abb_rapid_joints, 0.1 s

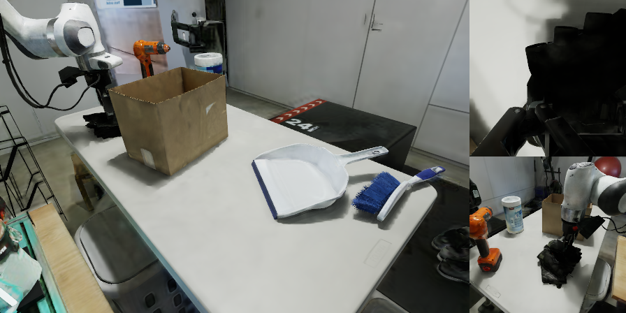R joints 33 6 7 -129 -4 135 53, 406 345 64, 1 -1 -100, 18 98 -1, 55. Camera 144 -595 438, 56 63 -54, 73 -68 -3
MoveAbsJ [33.4,5.6,7.2,-128.8,-3.6,134.8,53.3], vmax, fine, tool0;
g_MoveTo 54.6;

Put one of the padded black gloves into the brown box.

MoveAbsJ [33.5,2.7,7.5,-126.1,-2.1,129.6,52.0], vmax, fine, tool0;
g_MoveTo 14.1;
